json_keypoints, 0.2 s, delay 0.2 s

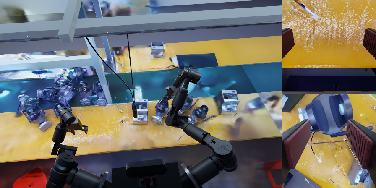R 517 -220 252, 9 17 -98, 63 -78 -8, 48. L 368 471 108, -1 1 -100, 0 -100 -1, 86. Camera -151 13 1350, 56 -3 -83, -8 -100 -2
{"right": {"points": [506.5, -240.3, 369.5, 495.4, -194.0, 254.2, 538.0, -246.9, 249.0]}, "left": {"points": [369.3, 469.7, 227.5, 367.9, 418.5, 106.8, 367.8, 524.1, 108.2]}}

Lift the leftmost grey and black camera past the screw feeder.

{"right": {"points": [531.8, -199.2, 378.1, 505.9, -153.4, 264.8, 563.9, -191.4, 257.6]}, "left": {"points": [369.3, 469.8, 227.6, 368.0, 418.6, 106.9, 367.9, 524.1, 108.3]}}
